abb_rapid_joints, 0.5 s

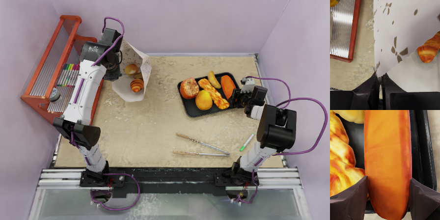R joints -17 100 42 20 -25 -10, 411 -359 35, 80 19 -57, 15 -98 -12, 53. L joints -17 103 124 -85 -20 -20, 363 243 294, 49 20 -85, 17 -98 -13, 4. Camera -155 24 977, 47 -1 -88, -1 -100 0
T_ROB_R: MoveAbsJ [-16.5,100.3,42.3,20.3,-24.7,-9.6], vmax, fine, tool0;
T_ROB_R: g_MoveTo 53.0;
T_ROB_L: MoveAbsJ [-16.9,102.7,124.3,-85.0,-19.5,-20.0], vmax, fine, tool0;
T_ROB_L: g_MoveTo 4.1;

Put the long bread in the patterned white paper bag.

T_ROB_R: MoveAbsJ [-18.0,94.5,45.0,10.6,-26.2,-10.6], vmax, fine, tool0;
T_ROB_R: g_MoveTo 11.6;
T_ROB_L: g_MoveTo 0.0;
